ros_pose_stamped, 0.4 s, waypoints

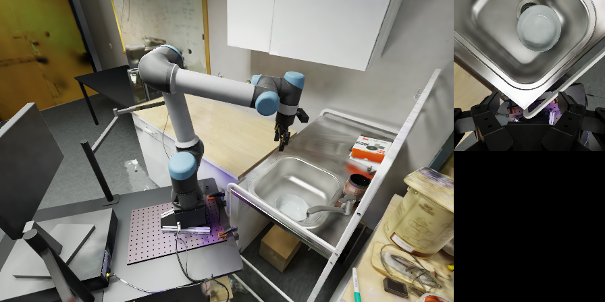R 424 -35 274, -9 -2 -100, -22 -97 4, 75. Camera -8 -753 833, 21 78 -60, 96 -26 0
pose: {position: {x: 0.4237, y: -0.0350, z: 0.2737}, orientation: {x: 0.992, y: -0.113, z: -0.043, w: 0.017}}
gripper: {position: 0.0753}

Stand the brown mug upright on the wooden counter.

pose: {position: {x: 0.5272, y: -0.0736, z: 0.2337}, orientation: {x: 0.984, y: 0.155, z: -0.080, w: 0.033}}
gripper: {position: 0.0613}
